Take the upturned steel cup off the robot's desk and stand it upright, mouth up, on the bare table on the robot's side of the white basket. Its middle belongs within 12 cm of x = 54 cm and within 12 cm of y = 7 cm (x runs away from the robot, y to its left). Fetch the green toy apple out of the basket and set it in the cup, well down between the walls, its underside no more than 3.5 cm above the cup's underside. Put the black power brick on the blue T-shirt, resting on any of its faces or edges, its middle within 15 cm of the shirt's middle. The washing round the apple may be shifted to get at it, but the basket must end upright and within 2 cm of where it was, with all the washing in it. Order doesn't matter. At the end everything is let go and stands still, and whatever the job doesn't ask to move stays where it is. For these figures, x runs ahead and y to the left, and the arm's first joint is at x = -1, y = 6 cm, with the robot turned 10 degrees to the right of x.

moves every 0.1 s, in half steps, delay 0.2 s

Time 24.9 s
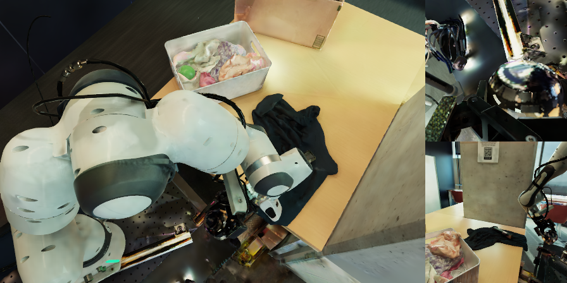C563 R498718285437569464480530593083e461584288

R470490606496516426490
R475498600493514425490
R478502597493512425490
R482506596491512425490
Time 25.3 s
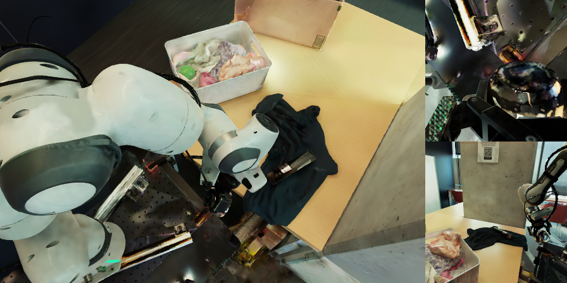C563 R497718302467588466502536593083e445573287

R486508597491514425490
R491510597491514425490
R495510598491514425490
R499514599491514425490
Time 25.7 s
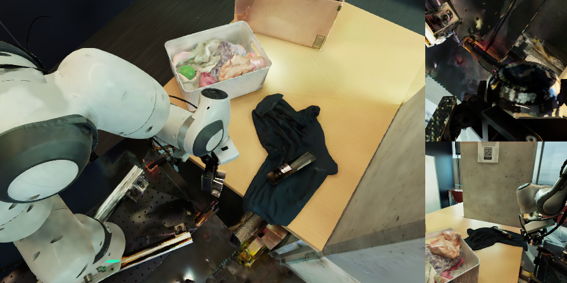C563 R496721318502593463523535591083e437571289

R506520601491514425490
R516524604489516424490
R525522605486516421490
R530520610483516417490
